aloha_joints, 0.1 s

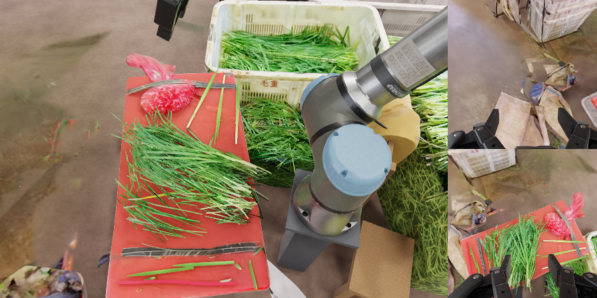R joints -71 -54 -114 -83 83 18, 352 -417 810, 38 -2 -92, -1 -100 2, 57. L joints -47 -53 -110 -86 72 41, 369 411 854, 49 -1 -87, -2 -100 -1, 87. Camera 150 -2 1120, 15 -54 -83, -96 -27 1
[-0.813, -0.924, -1.913, -1.504, 1.255, 0.715, 1.00, -1.239, -0.935, -1.984, -1.449, 1.447, 0.309, 0.65]

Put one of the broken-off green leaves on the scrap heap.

[-0.813, -0.924, -1.913, -1.504, 1.255, 0.715, 1.00, -1.148, -0.926, -2.055, -1.564, 1.486, 0.444, 0.33]
